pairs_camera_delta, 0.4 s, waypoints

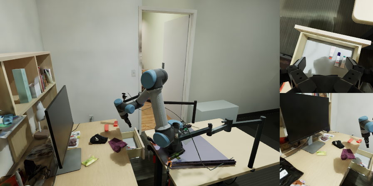R -112 305 1500, 28 79 55, 49 38 -79, 85. Camera 813, 0 -95 -30

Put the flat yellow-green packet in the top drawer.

position x=-96 y=+19 z=-74 rotation rx=-3.7 ry=-8.7 rz=+2.2
